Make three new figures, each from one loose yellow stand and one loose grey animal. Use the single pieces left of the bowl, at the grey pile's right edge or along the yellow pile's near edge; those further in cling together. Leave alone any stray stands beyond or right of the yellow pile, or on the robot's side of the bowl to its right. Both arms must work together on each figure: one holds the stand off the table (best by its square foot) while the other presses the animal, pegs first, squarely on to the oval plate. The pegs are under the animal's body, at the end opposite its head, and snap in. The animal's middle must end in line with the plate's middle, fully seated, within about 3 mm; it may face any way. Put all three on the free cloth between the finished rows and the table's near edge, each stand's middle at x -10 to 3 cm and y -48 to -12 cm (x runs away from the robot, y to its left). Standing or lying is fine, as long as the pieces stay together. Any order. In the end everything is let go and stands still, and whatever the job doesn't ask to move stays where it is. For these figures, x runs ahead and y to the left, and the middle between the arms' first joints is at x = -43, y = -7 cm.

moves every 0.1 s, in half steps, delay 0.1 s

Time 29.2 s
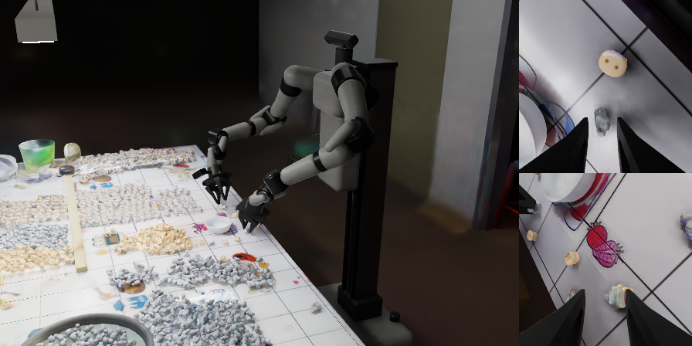C520 R467701716521568430428559535033e518642800 L491707668479591536584536458023e570611626

L496502499
L496502501
L496502501
hold
hold
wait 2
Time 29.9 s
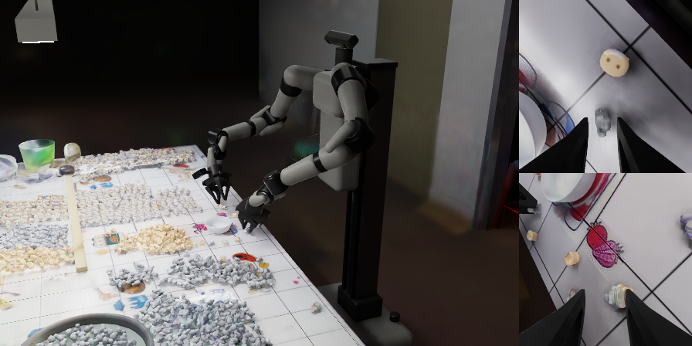C520 R467701716521568430428559535033e518642800 L490708668478590537584537459023e570612626

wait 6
L500500500500500500477
L500500500500500500477
L500500500500500500491
L500500500500500500491
L500500500500500500491
hold
hold
hold
hold
R497486501 L500482500
R497470503 L500464500
